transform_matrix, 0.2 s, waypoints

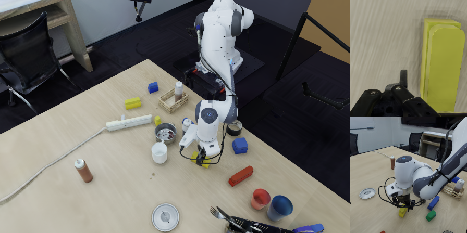R 566 403 42, 0 0 -100, -93 -36 0, 68. Camera 1091 795 1122, -42 -49 -76, -76 65 0
matrix: 0.364 -0.931 -0.003 0.566 -0.931 -0.364 0.004 0.403 -0.005 0.002 -1.000 0.042; gripper: 0.068

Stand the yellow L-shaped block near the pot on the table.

matrix: 0.344 -0.939 0.010 0.567 -0.939 -0.344 0.000 0.403 0.004 -0.010 -1.000 0.026
